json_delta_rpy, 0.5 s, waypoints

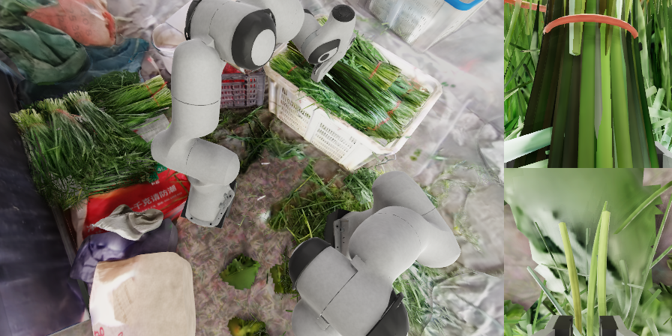R -292 -288 94, 37 -9 -93, 26 97 0, 19. L 579 -33 390, 21 -12 -97, 86 -45 24, 77. Camera -208 81 1160, 34 9 -94, 28 -96 1

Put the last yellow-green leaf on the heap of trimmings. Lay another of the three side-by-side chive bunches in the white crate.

{"right": {"position": {"x": -2.3, "y": 0.5, "z": 14.0}, "rotation": {"roll": 0.0, "pitch": 0.1, "yaw": -0.1}}, "left": {"position": {"x": -4.3, "y": 3.8, "z": 20.5}, "rotation": {"roll": 0.1, "pitch": 0.0, "yaw": 0.0}, "grip": 1.00}}
